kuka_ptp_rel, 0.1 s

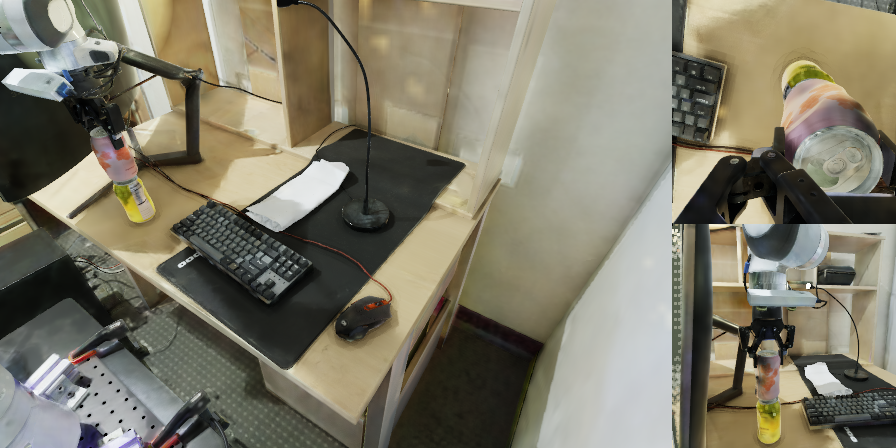R joints 16 8 26 -122 -5 130 34, 421 377 219, 1 0 -100, -17 98 0, 64. Camera 105 -478 624, 61 44 -65, 58 -81 -1

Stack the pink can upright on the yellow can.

PTP_REL {A1 0.03, A2 0.23, A3 -0.01, A4 -0.11, A5 -0.15, A6 0.33, A7 0.12}
GRIP(64.1)
